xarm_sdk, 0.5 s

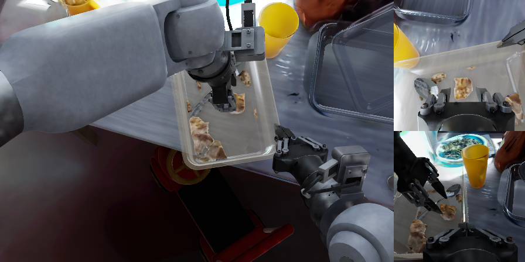R 570 -88 81, 60 40 -70, 42 -90 -16, 2. L 616 3 51, 7 -27 -96, -97 -26 0, 49. Camera 359 -2 811, 22 7 -97, 28 -96 0
right.set_servo_cartesian([570.2, -87.5, 80.8, -167.2, -44.4, 15.8])
right.set_gripper_position(18)
left.set_servo_cartesian([615.6, 2.9, 50.7, 179.8, -16.4, -75.1])
left.set_gripper_position(463)

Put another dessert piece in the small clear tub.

right.set_servo_cartesian([570.2, -87.5, 80.8, -167.1, -44.4, 15.8])
right.set_gripper_position(0)
left.set_servo_cartesian([616.0, 1.9, 31.9, 180.0, -16.3, -75.2])
left.set_gripper_position(451)
